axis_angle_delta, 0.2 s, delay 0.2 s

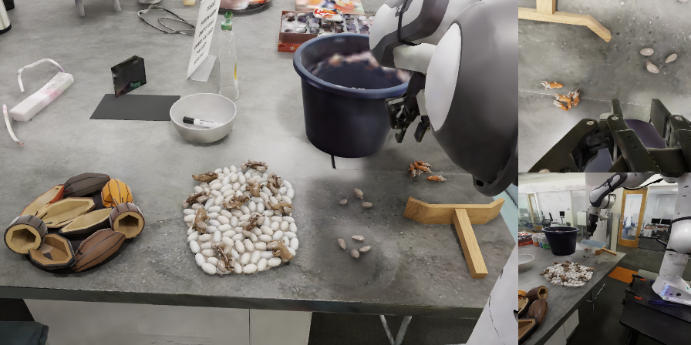R 612 -103 188, 16 3 -99, -11 99 2, 36. Camera -124 199 717, 76 -1 -65, 0 -100 1

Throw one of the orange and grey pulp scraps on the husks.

position: 9.5 -9.1 -7.3; rotation: -0.06 0.11 0.99 13.1; gripper: 3.6
